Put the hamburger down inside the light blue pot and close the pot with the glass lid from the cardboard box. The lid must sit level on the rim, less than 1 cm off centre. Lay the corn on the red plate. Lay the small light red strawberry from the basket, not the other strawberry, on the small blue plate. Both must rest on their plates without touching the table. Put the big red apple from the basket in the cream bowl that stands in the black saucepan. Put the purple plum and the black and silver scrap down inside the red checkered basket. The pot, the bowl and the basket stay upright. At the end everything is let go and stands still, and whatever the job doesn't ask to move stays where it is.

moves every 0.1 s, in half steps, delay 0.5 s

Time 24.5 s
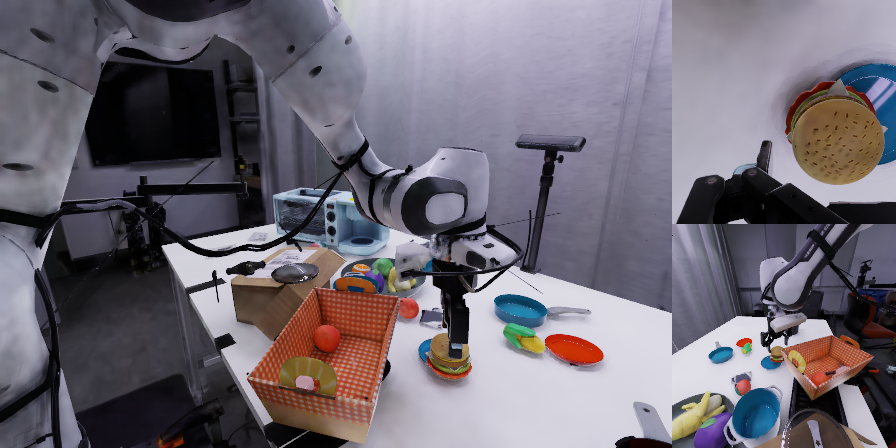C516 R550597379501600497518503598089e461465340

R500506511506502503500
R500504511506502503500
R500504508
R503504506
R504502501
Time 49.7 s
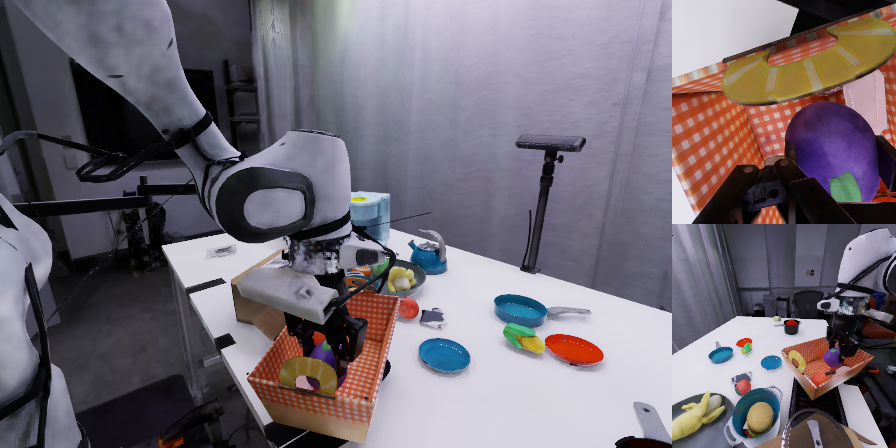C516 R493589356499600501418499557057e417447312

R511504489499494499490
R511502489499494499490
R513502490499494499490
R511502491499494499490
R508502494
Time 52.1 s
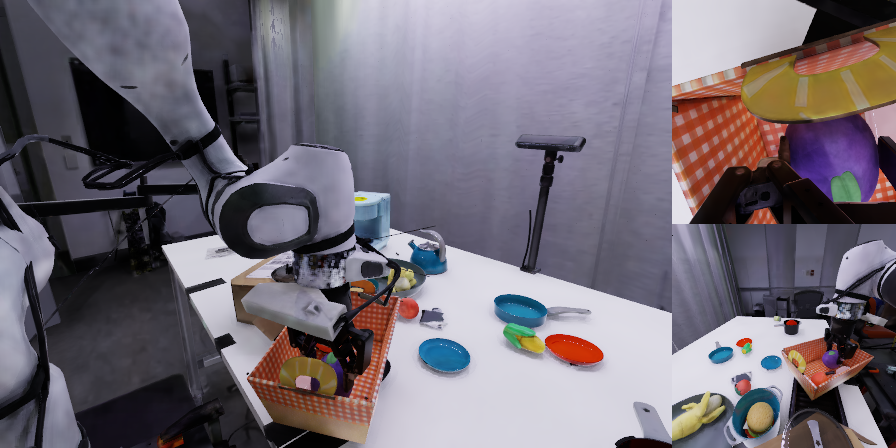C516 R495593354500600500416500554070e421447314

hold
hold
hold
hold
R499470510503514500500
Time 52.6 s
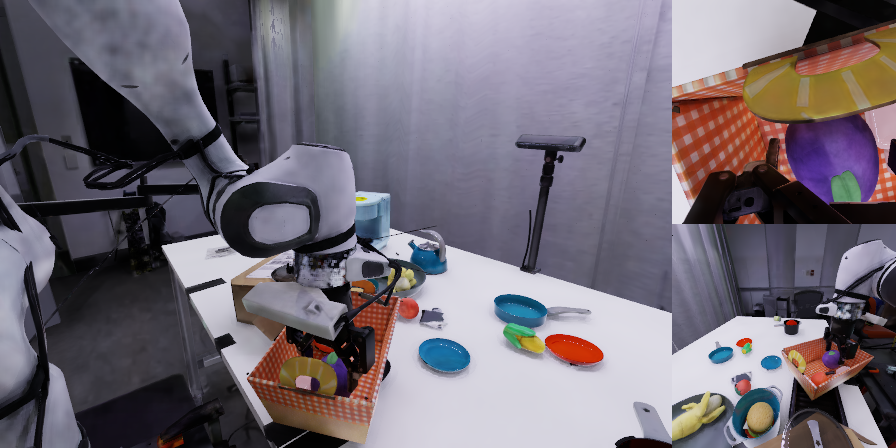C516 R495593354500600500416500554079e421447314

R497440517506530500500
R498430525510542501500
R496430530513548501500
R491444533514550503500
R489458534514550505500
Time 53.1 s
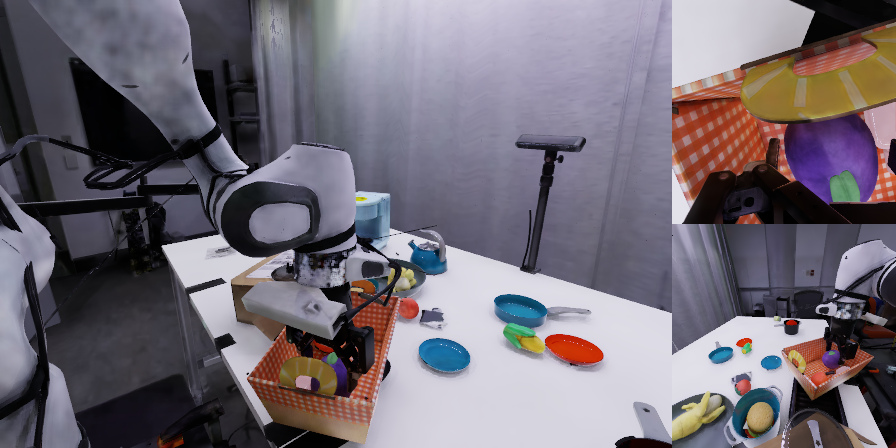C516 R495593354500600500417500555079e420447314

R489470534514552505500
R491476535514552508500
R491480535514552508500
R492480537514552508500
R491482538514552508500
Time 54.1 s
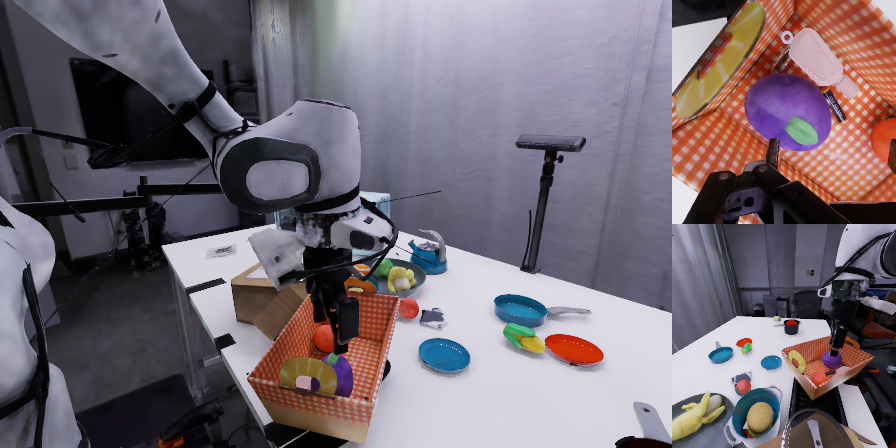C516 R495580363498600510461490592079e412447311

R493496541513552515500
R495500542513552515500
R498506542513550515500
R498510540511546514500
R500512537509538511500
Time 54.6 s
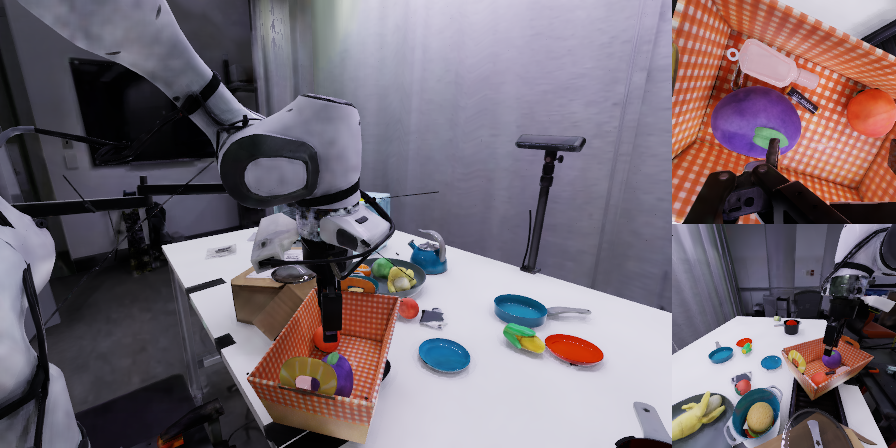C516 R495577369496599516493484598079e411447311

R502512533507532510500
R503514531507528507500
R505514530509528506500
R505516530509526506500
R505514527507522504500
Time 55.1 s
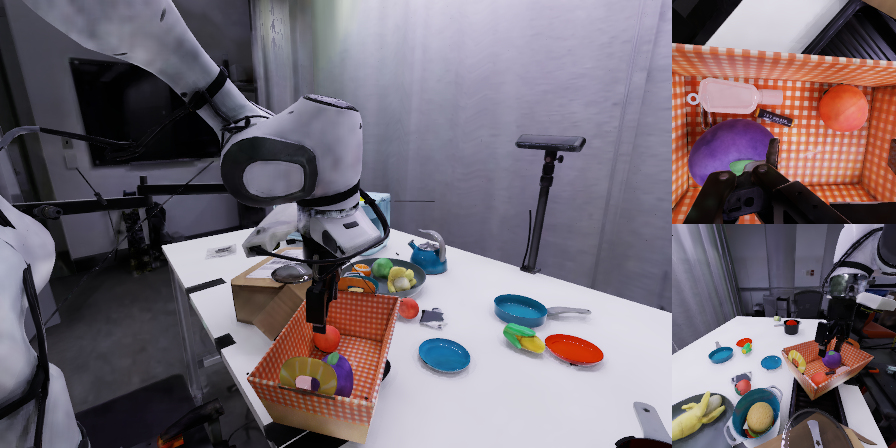C516 R493577375494597523524479595079e412447312

R506510523506516503500
R507508518506510500500
R506506514506508500500
R504506513507506498500
R504506513506506497500
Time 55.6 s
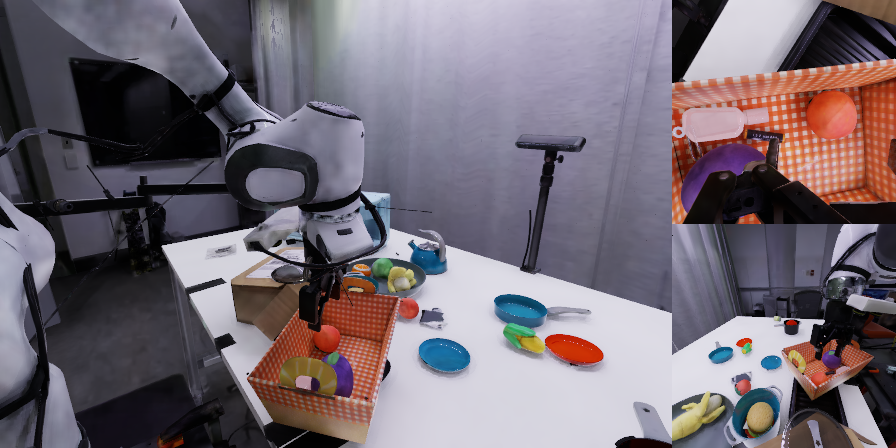C516 R493579378492596525539480590079e415447314

R504506513506504497500
R503506508
R499506504
hold
hold
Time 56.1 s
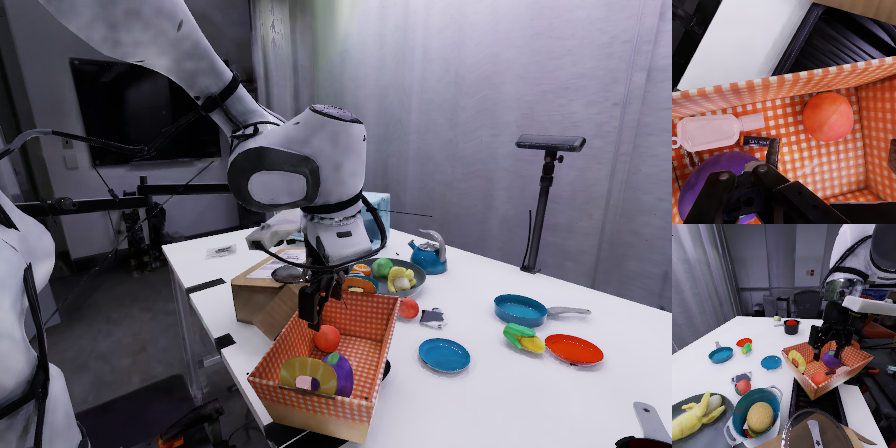C516 R493579380492596526544480588079e416447315

R500500494
R500498494
R499498496
R499498496
hold
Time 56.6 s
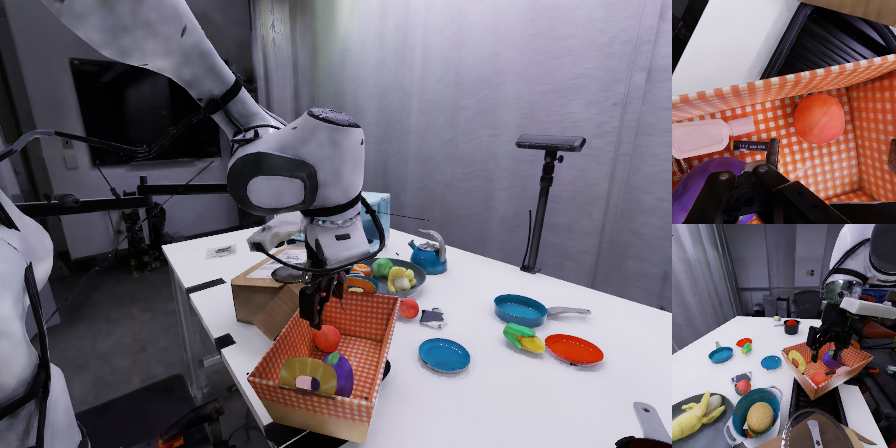C516 R494580382493596528545478586079e417447315

hold
hold
hold
hold
hold
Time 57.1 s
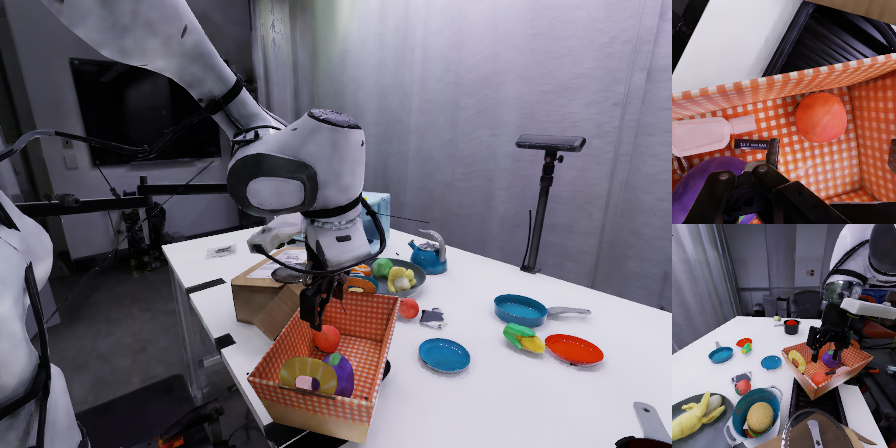C516 R494580381493596528544477587079e417447315

hold
hold
hold
hold
hold
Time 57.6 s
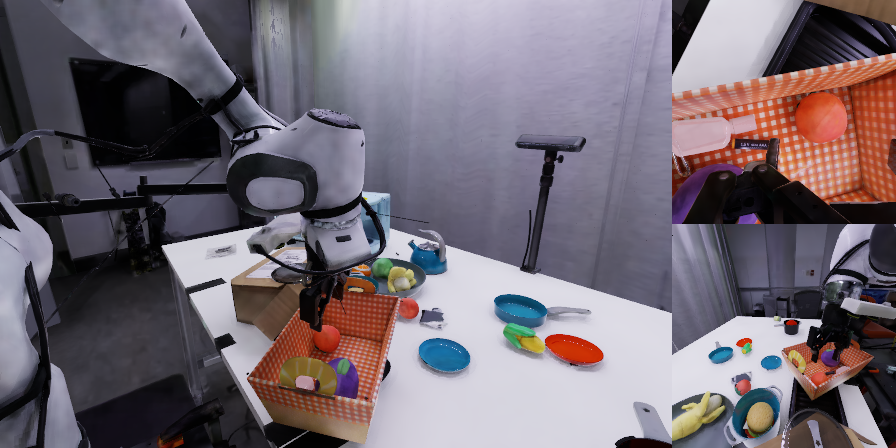C516 R494580381493596529544477587079e417447315

hold
R497528509501500501493
R496548516501500501493
R496564521501500501495
R500558517
R503556517
R506550517
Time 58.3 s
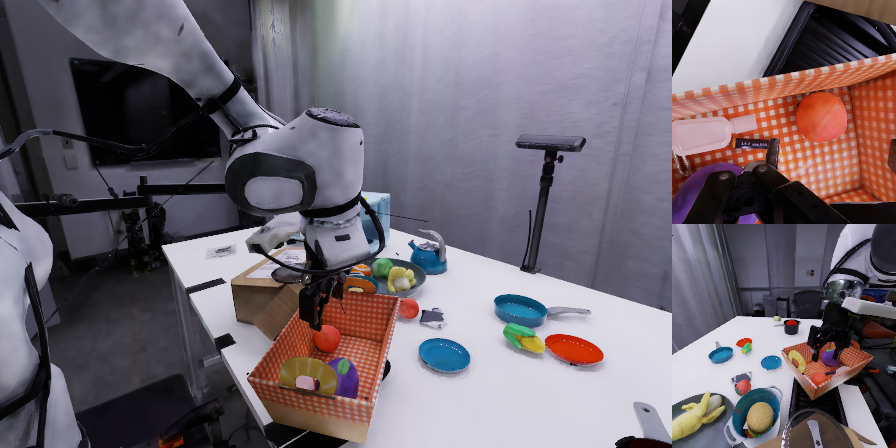C516 R494580381493596529544477587078e417447315

R507544518
R509540520
R510534521
R510530521
R512528522
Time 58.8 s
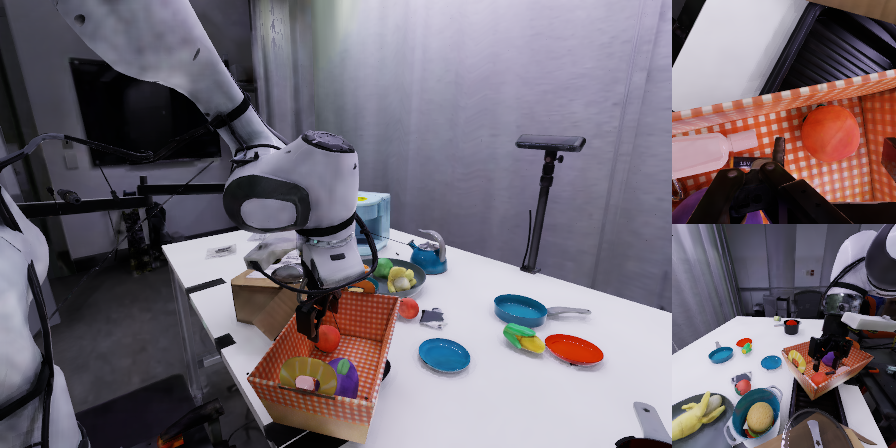C516 R492587382493595529545477586072e422447318

R510528521
R510528521
R509524520
R510518518
R510512518
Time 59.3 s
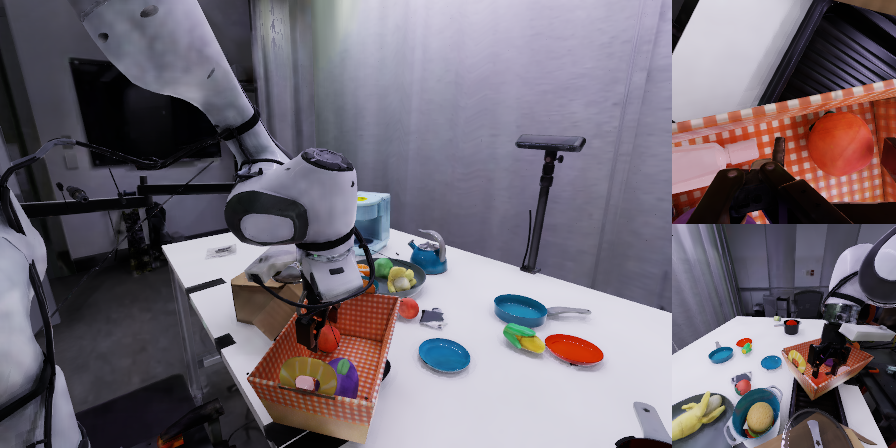C516 R491593383493595529545477586072e427448321

R510510518
R509508517
R507508515
R507510513
R506508508
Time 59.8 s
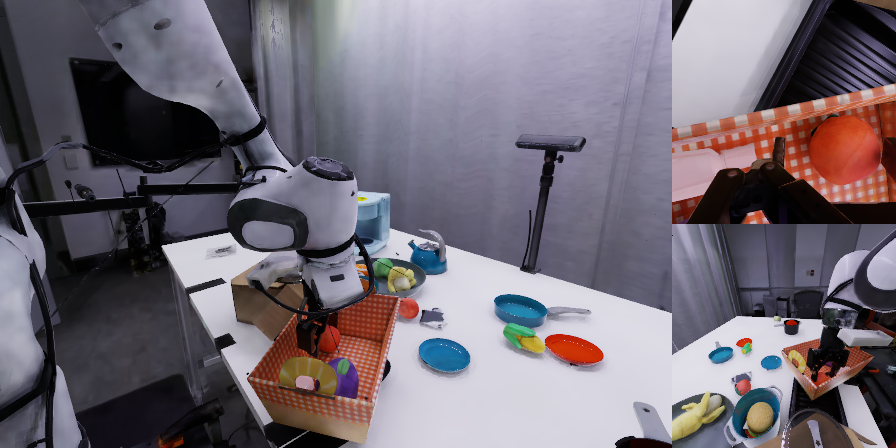C516 R491595384493595529545477586072e430448324

R504506504
hold
hold
R500496497
R500496497
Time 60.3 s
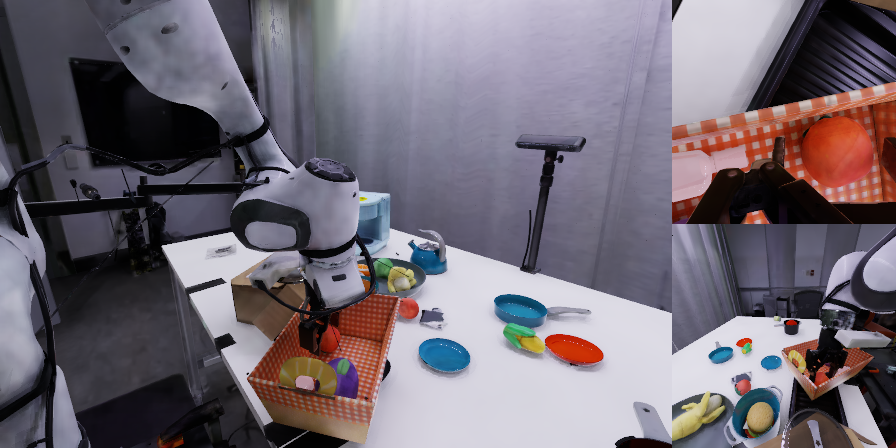C516 R492596386493595529545477586072e431449325

R500496497
R500496497
R500496497
R500496497
R499496499
R499496499
R499496499
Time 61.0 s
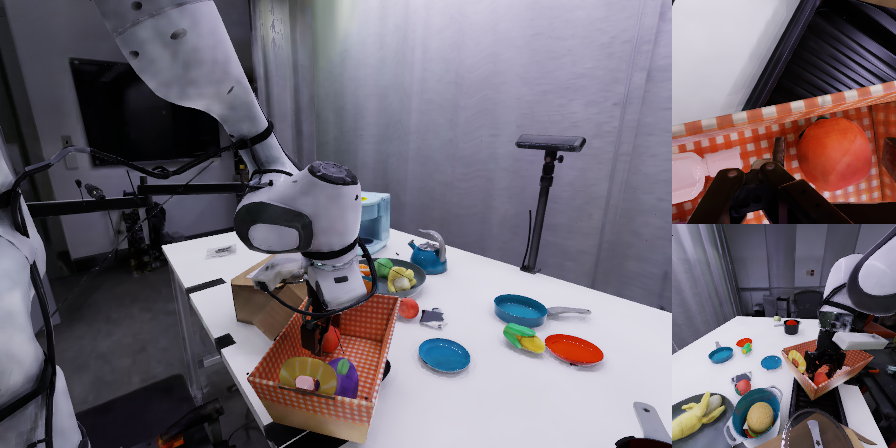C516 R492597386493595529545477586072e433449326

R499496499
R497498497
R496500499
R494500497
R494502497
R496502496500500500460
R497500497500500500460
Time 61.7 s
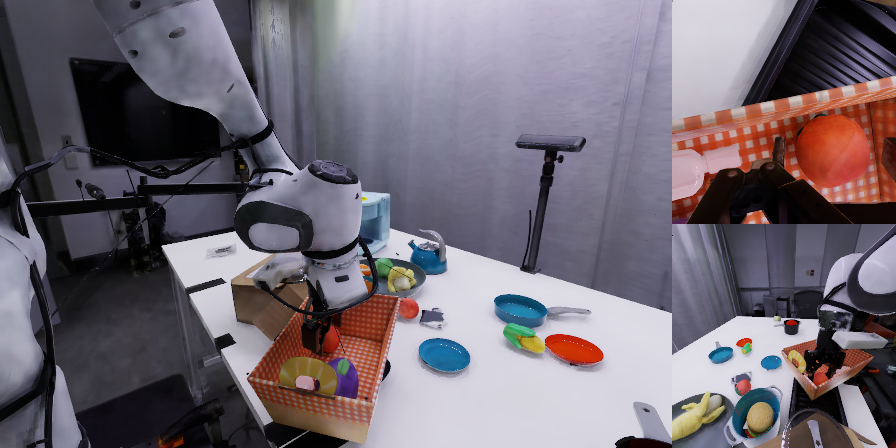C516 R493596386493595530545476586072e433449325

R497500497500500500460
R499498499500500500460
R500500500500500500460
R499500501500500500460
R499500501500500500460
R499500501500500500460
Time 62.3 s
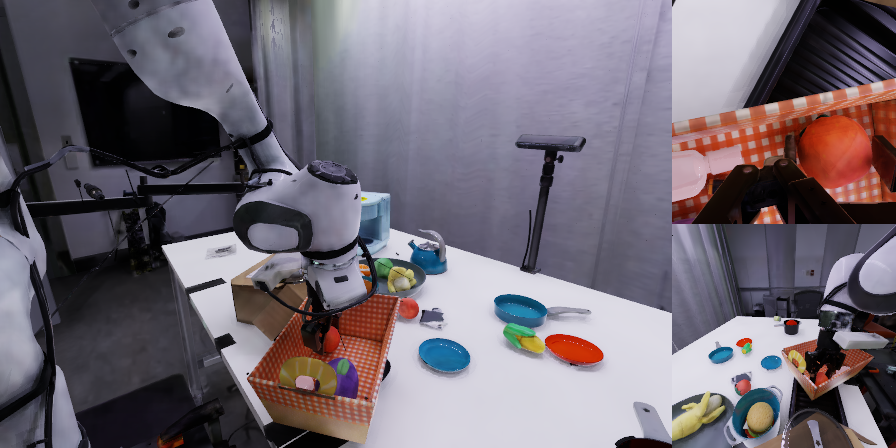C516 R492597386493595529545477586053e432449325

hold
hold
hold
hold
R504454487
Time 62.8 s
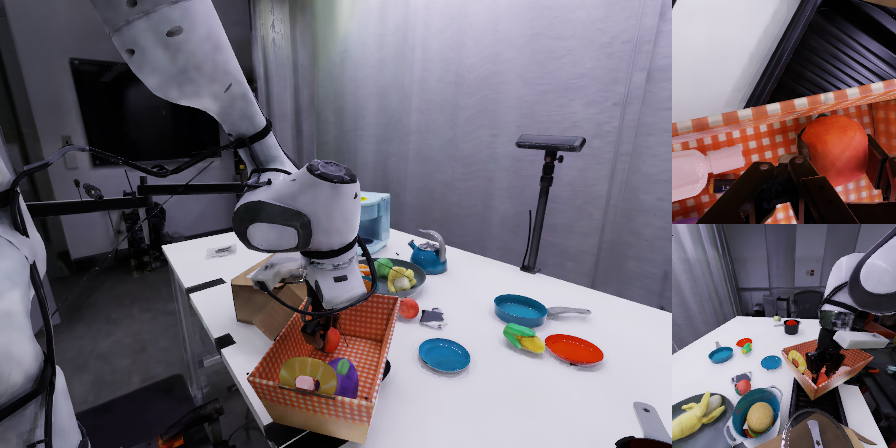C516 R492596386493595529544477586042e431449324

R510406473
R521370467497504500490
R532350464493506499490
R546356473490508499490
R558372484486510500490
R575406495483510500490
R588436502482510502490
R599474507483510503490
R609500511482508504490
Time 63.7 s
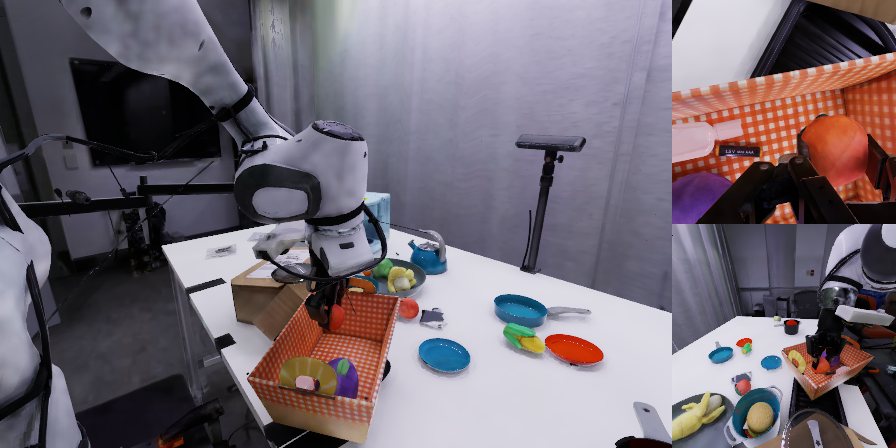C516 R495580384494595529544477586042e421447318

R605518513483508506490
R608532516483508506490
R611542518483508506490
R613544518483508503490
R596540516486506503490
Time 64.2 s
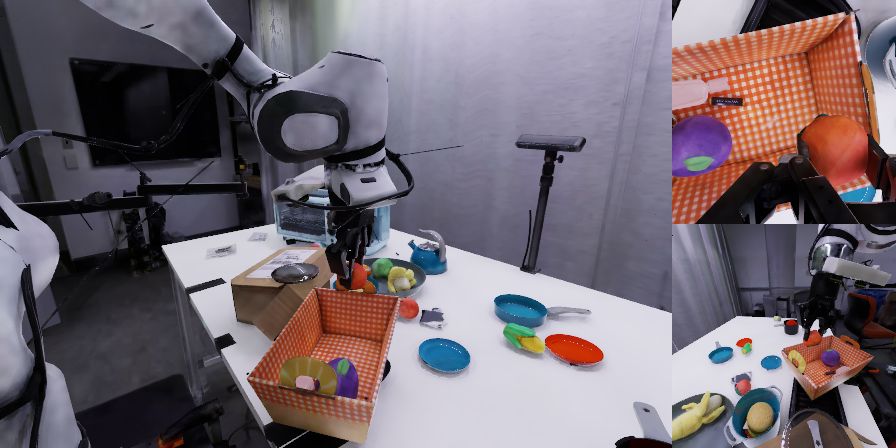C516 R507563383498597524548480586042e416447315

R596544516486506503490
R598548514484508502490
R606554514483508500490
R603568511483508500490
R599582510483510500490
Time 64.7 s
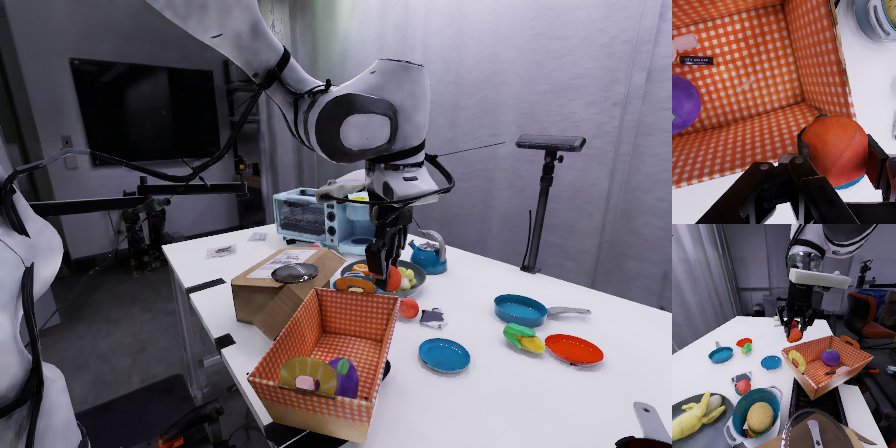C516 R523566386498599517551486585042e431448321

R584580506484508502490
R574588505484508499490
R569594506486508497490
R564600506484508496490
R557588508487506496490
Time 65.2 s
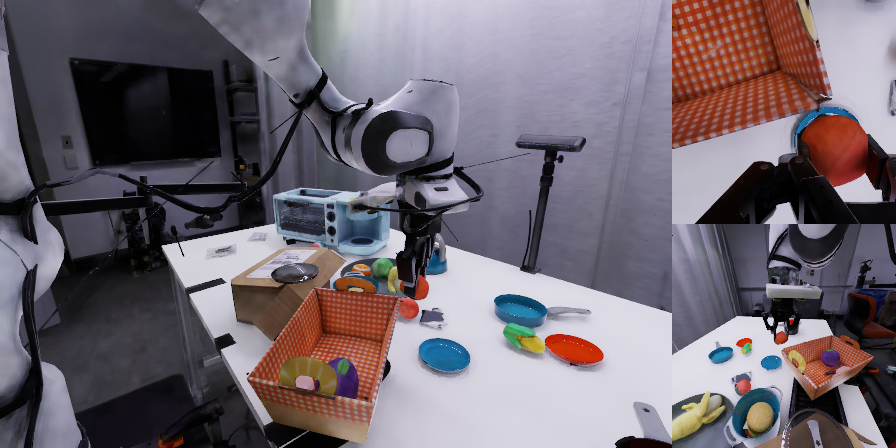C516 R536573389499599511554492584042e445453327

R550584506489504494490
R544574504490504496490
R538566501491504494490
R534558500491502494490
R533552498491502494490
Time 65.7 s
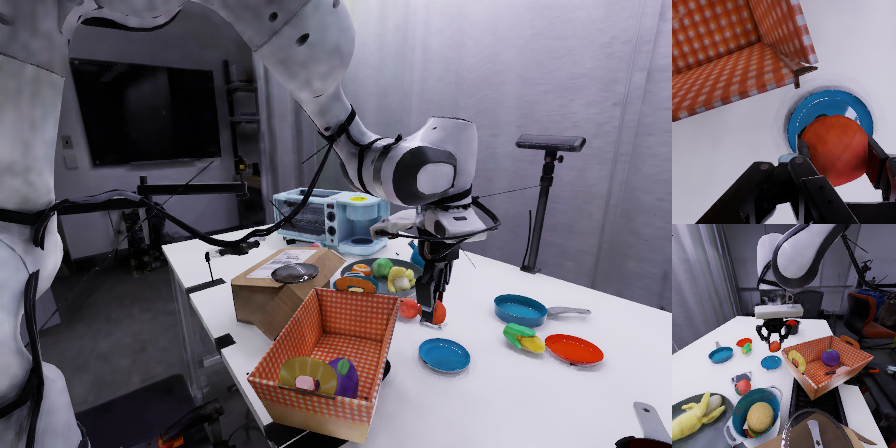C516 R544587389497600505557497582042e458460332

R530546498491502494490
R530542498491502494490
R530540498493502493490
R530538498493502493490
R528538497491502494490
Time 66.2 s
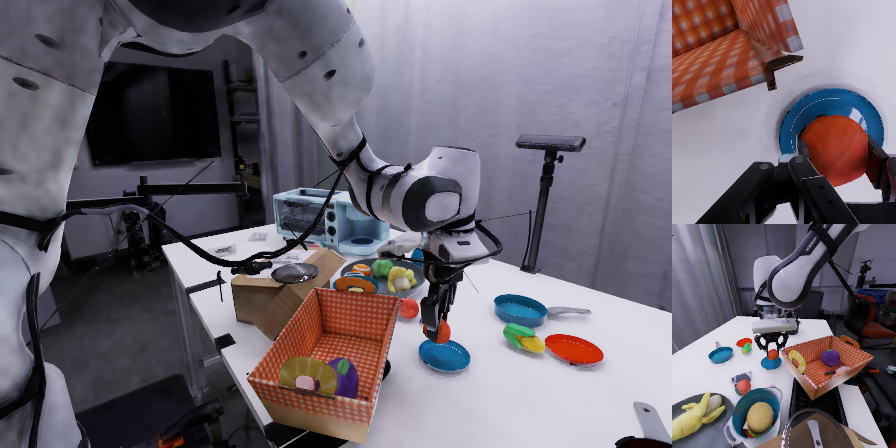C516 R547597390497600503558499581042e465466335

R525534497491500494490
R525528497493500496490
R525524497494500494490
R525520497494500494490
R525520497494500494490
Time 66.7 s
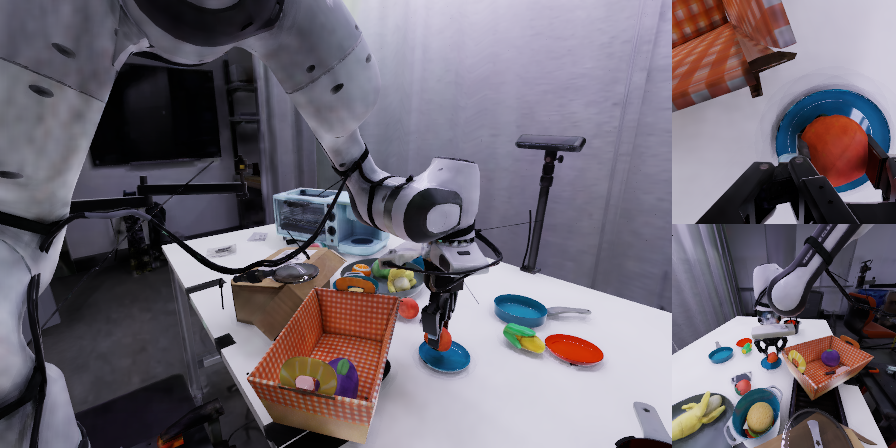C516 R547602390498600502559499581042e467468336

R524520495494500494490
R520518497494502494490
R514516500
R507508501
hold
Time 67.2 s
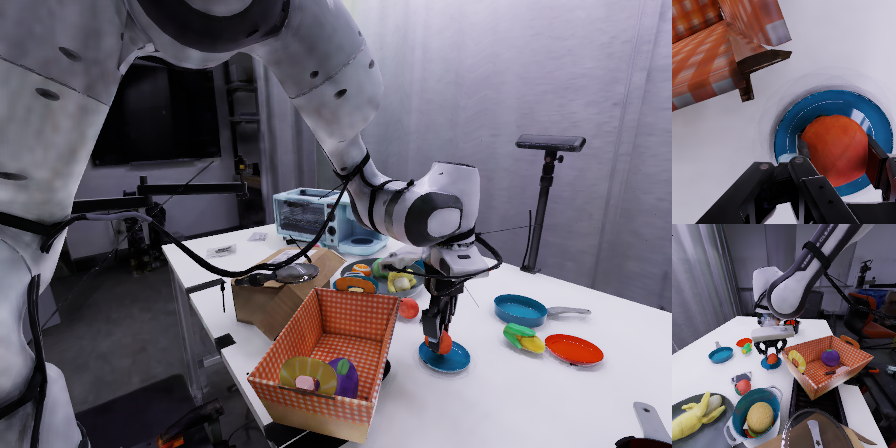C516 R548603390498600502559500581042e468469337

hold
hold
R497498497
R497498497
R497498497
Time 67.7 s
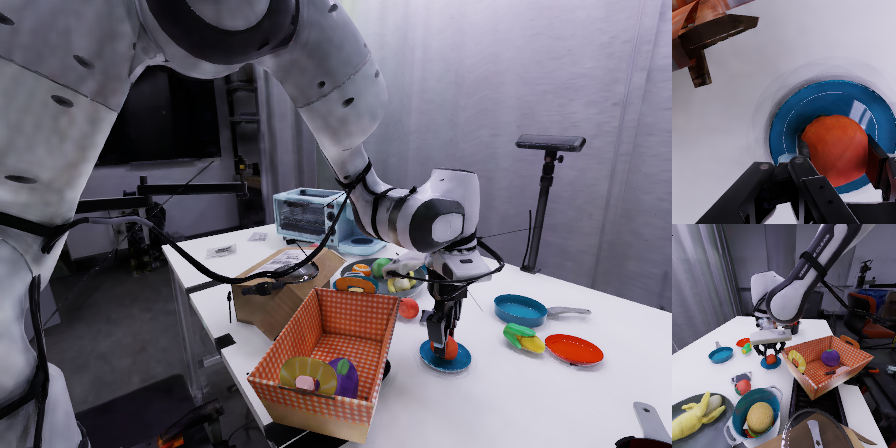C516 R551606390500600499559500581042e469471339

R497498497
R497498497
R497498497
R497498497
R497498497500500503534
R496498499500500503534
R496498499500500503534
R496498499500500503525
R496498499500500503516
R496498499500500503507
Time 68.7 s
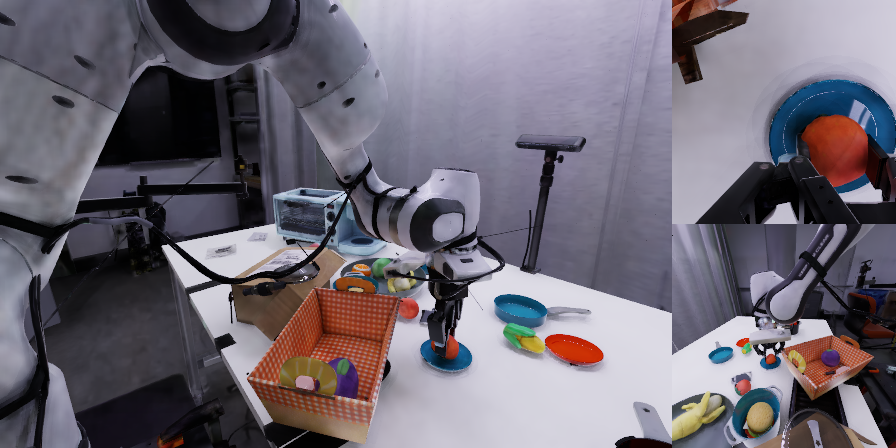C516 R551606390501600499559500581042e469471339

R496498499
hold
hold
hold
R500496503
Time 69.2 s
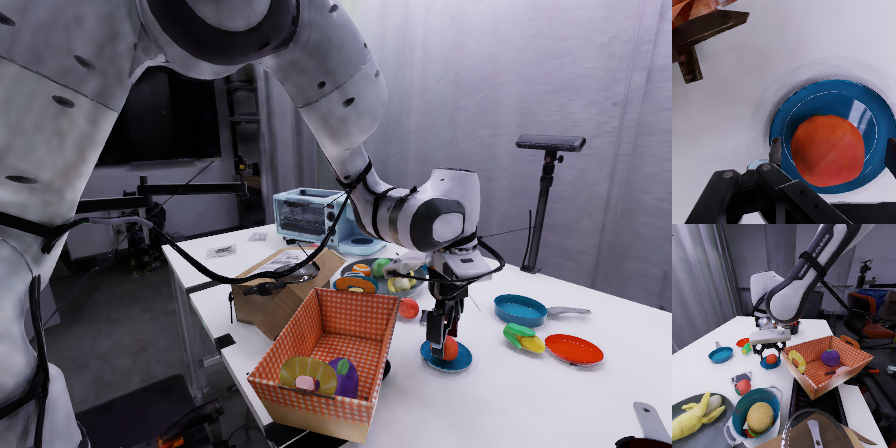C516 R551606390500600499559500581076e469471339

R500496503
R500498503
R507466507500500497500
R516436510497502497500
R533422515493506493500
R544418518490510490500
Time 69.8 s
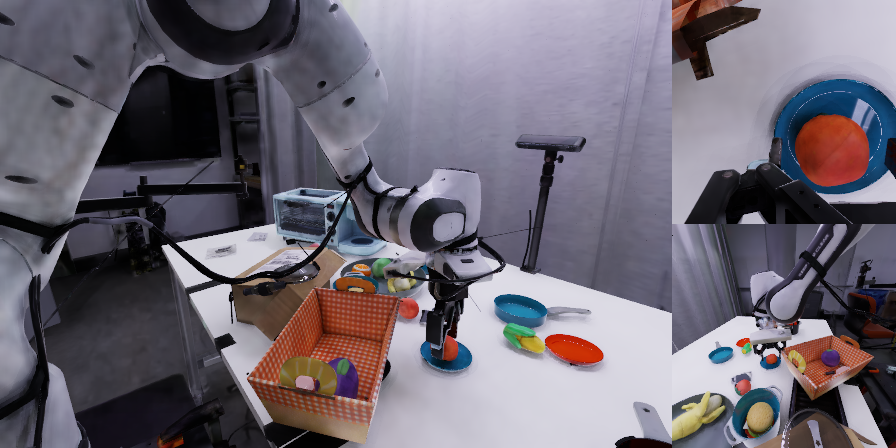C516 R551606389500600499559501580076e469471339

R563436522486514486500
R578456523480516483500
R570478517481512485500
R581498523481512485500
R592510526480514483500
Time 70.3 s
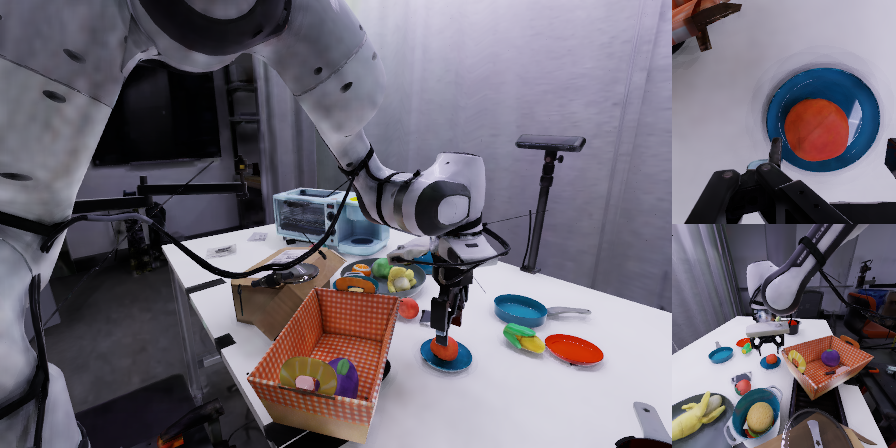C516 R553598391501600498560501580076e468469338

R602516527480516480500
R609520531479516479500
R605522533479516479500
R598524531480514480500
R587522529484512482500
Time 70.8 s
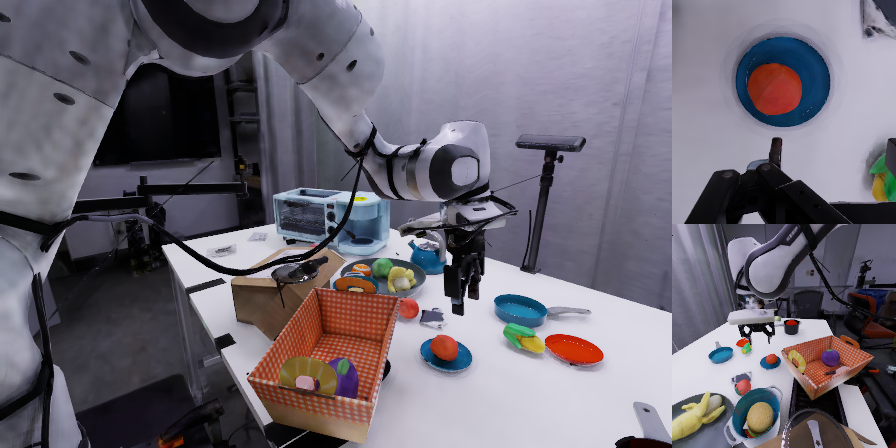C516 R563587394507599491566502575076e467471342

R577524522486508483500
R565524516487506485500
R557524513489506486500
R548522511489504489500
R543522511489504489500
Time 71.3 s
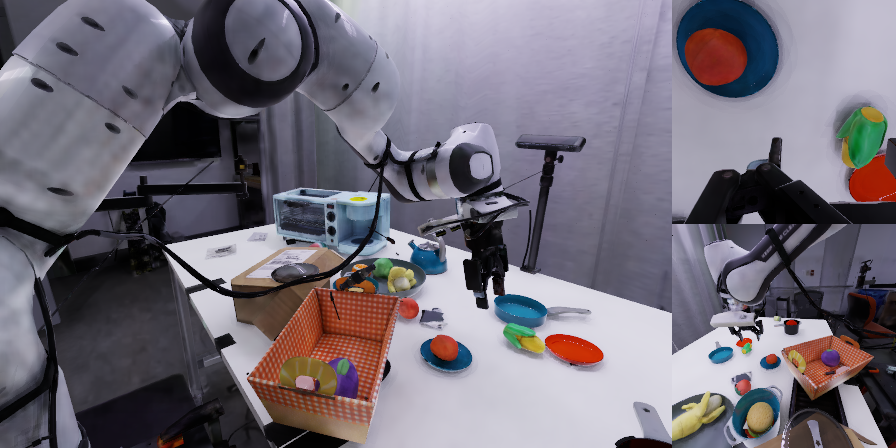C516 R578587398514597482573503568076e473481349

R540520511490502487500
R538520509490502487500
R535520509490502487500
R531516508490502490500
R524514507491502492500
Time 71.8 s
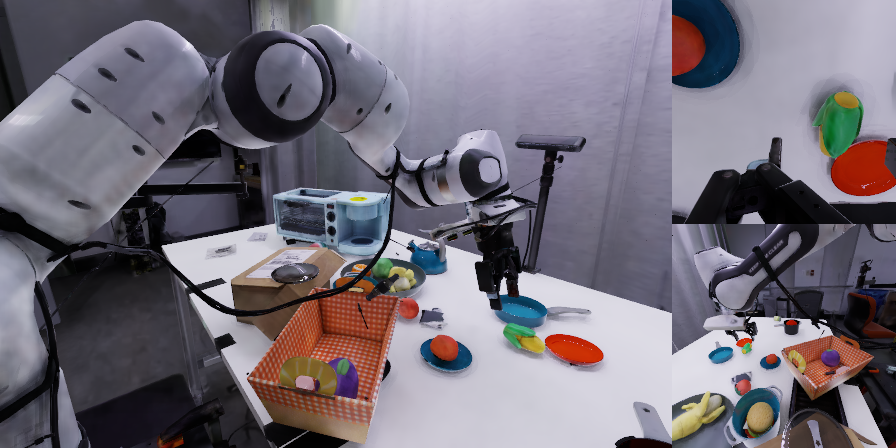C516 R585589400516596478576502565076e477490353

R521512507491502492500
R517510505493500490500
R516510507493500490500
R514510505493500490500
R513510507496500493500
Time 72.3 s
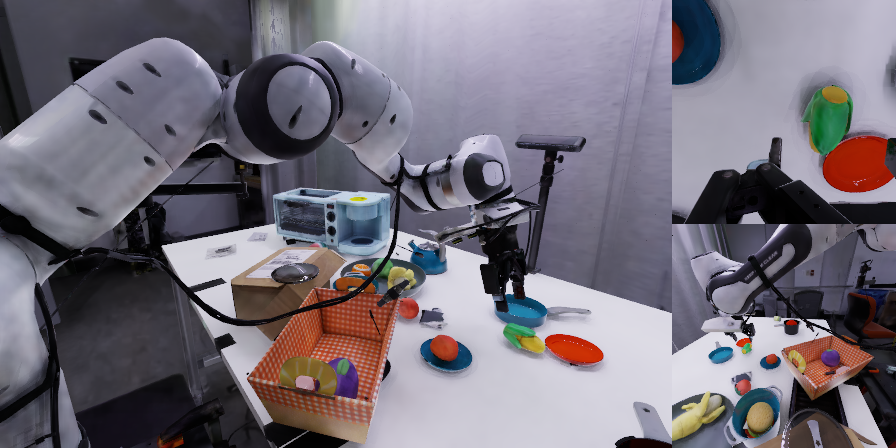C516 R589591401518595476577502564076e479495354

R510510507497500494500
R509506503
R507502498
R504498499
R503496500
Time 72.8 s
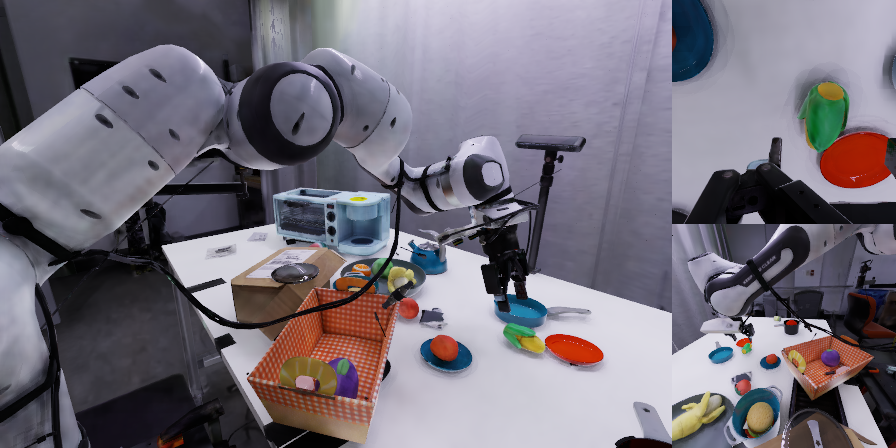C516 R590591401520594474577502564076e479497355

hold
hold
hold
hold
hold
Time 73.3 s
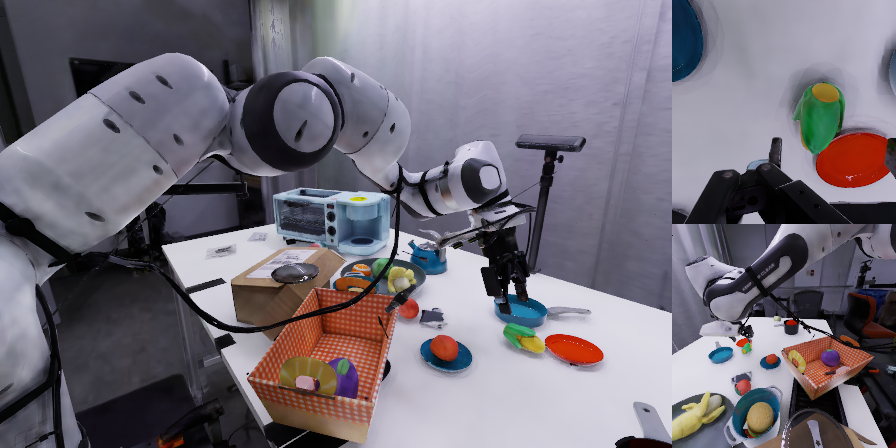C516 R591593401522594472577501564076e479499357

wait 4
R500524489
R503544483
R505558477501500504500
R504550482
R507546487
R507540493
R507536498
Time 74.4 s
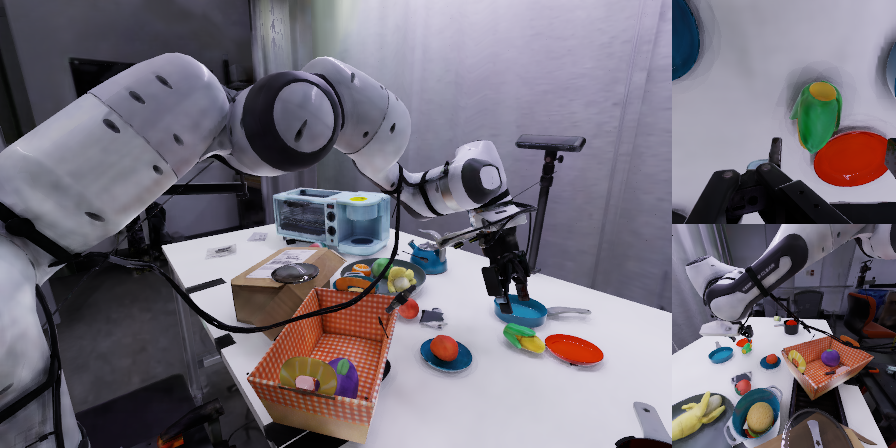C516 R592593401522594473577500564076e479499356

R506534500
R506530500
R507528501
R508526500
R508526500
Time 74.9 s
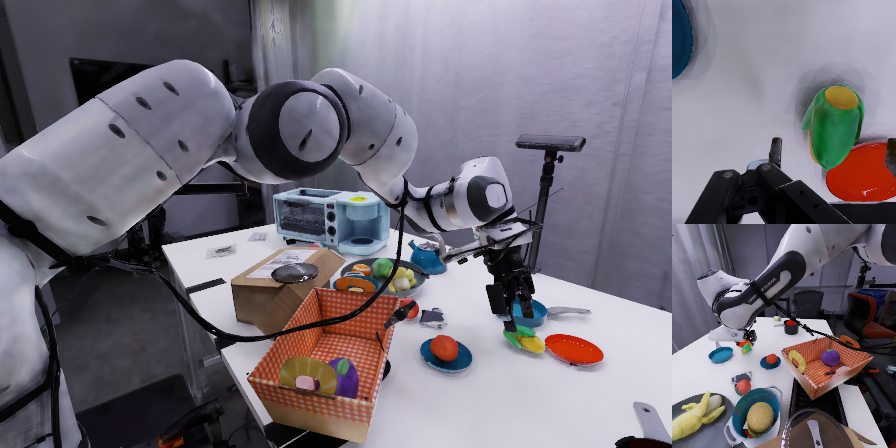C516 R593601397521594472578501563076e481501356

R510524501
R509518503
R509512506
R507508507
R507506507
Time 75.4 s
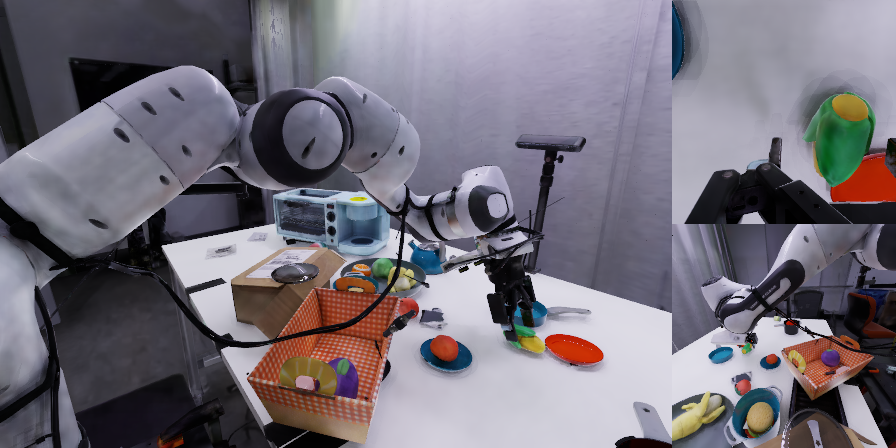C516 R593605396521594472577502563076e482503356

R507506507
R507506507
R504506507
R501506504
R500504503
hold
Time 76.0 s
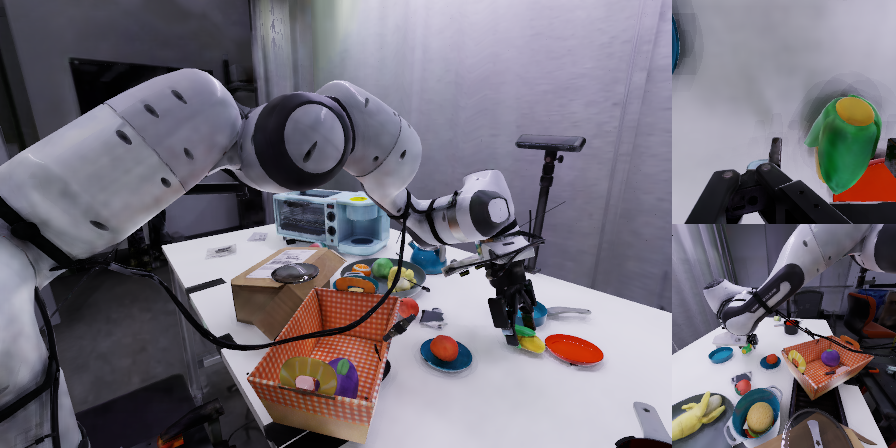C516 R593607396521594472577501563076e482504355

hold
R497498500
R496498499
R496498499
R494498497
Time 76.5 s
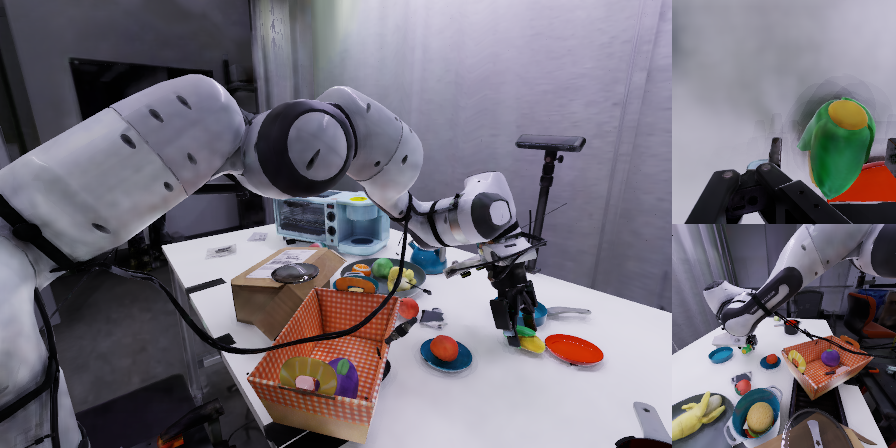C516 R594608396521594473577501564076e483506356

R494498497
R494498497
R494498497
R496498499
R497498497
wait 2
R499498499500500500460
R499498499500500500460
R499498499500500500460
R499498499500500500460
R499498499500500500460
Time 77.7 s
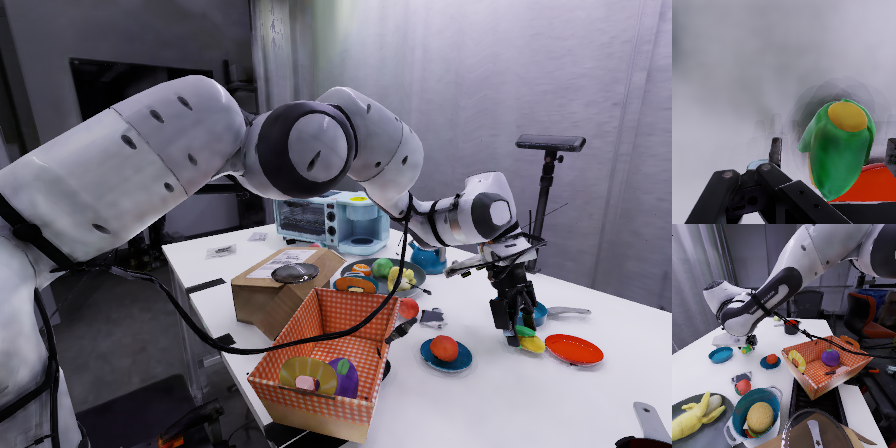C516 R594608396521594473577501564076e483506356

R499498499500500500460
R499498499500500500460
R499498499500500500460
hold
hold
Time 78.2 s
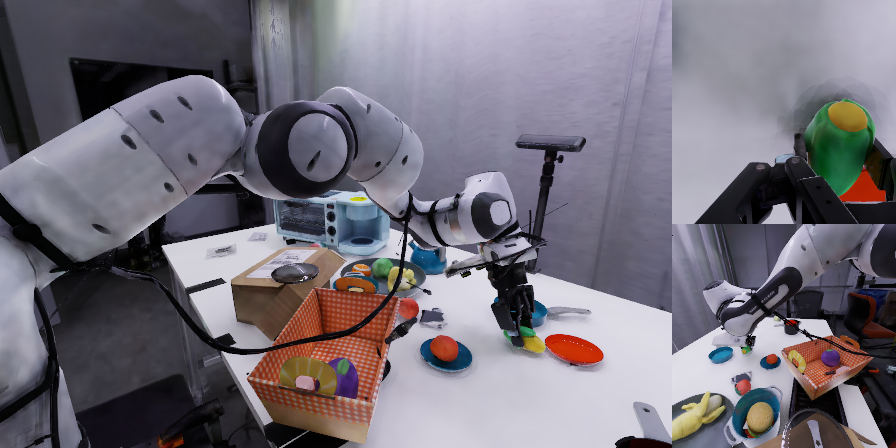C516 R594608396521594473577501564045e483506356

hold
hold
R511472497501484501490
R524444495503468503490
R537436491504454504490
R544442490506448503490
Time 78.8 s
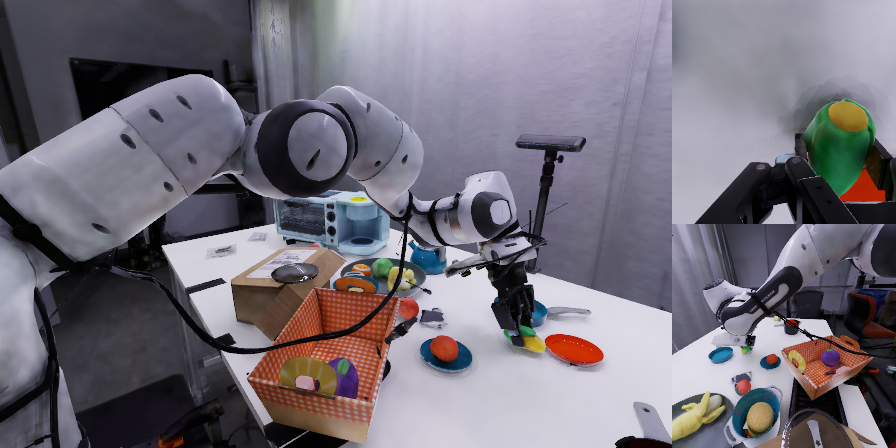C516 R594608396521594473577501564045e483506355

R547460489506444500490
R547480489504444499490
R547494492503442497490
R548502494503442497490
R548504494501442496490
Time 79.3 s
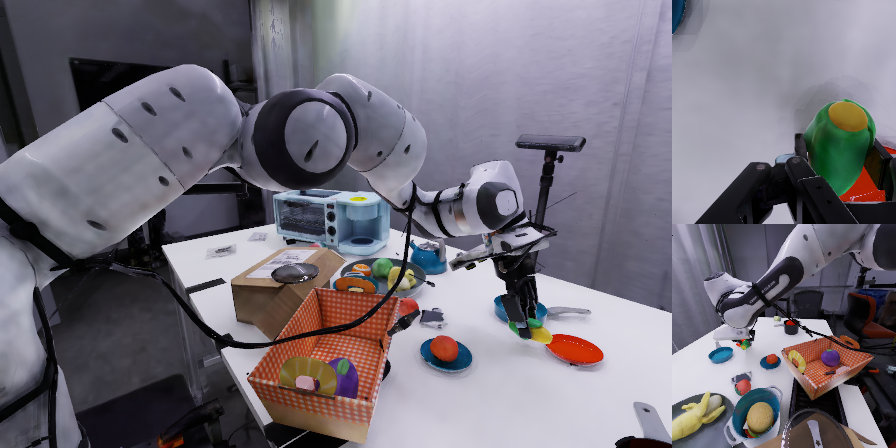C516 R597601396522595477567503575045e483503353

R552506492500442494490
R555516492500442492490
R558526492498444490490
R548530497498460490490
R542538499498472490490
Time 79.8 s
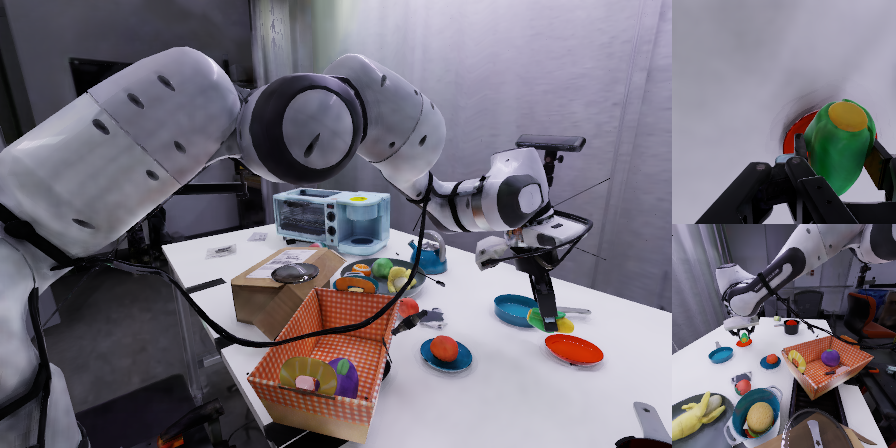C516 R605596393526596489537501593045e486500347

R537540505498480490490
R534540508500484492490
R534536505500486492490
R535532504498488490490
R538530501498490490490
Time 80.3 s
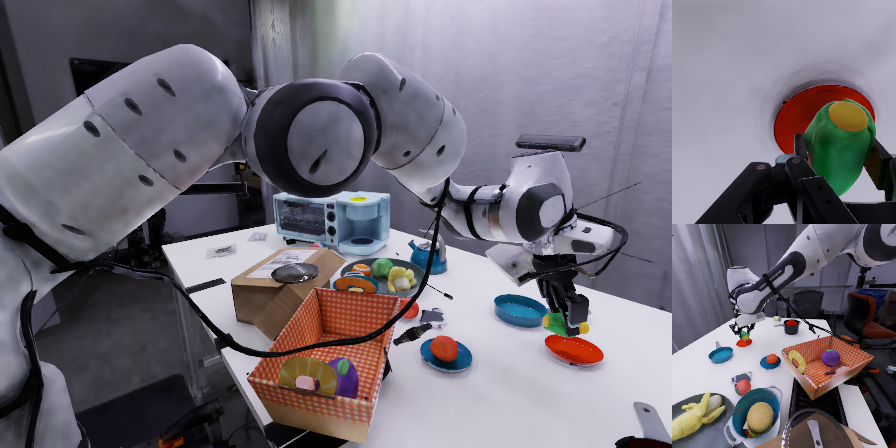C516 R610597391529596498506500600045e489501341

R537530502498492490490
R537530502498492490490
R534524502500494492490
R534518502500494492490
R531514502500496492490
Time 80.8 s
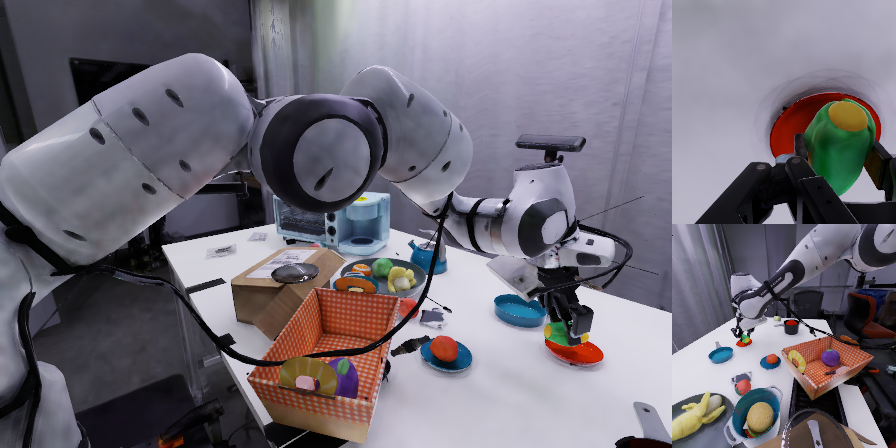C516 R611602391529596501497500600045e490504340

R531512502500498492490
R530512504500498492490
R530512504500498492490
R525510502500498492490
R521506501500500494490
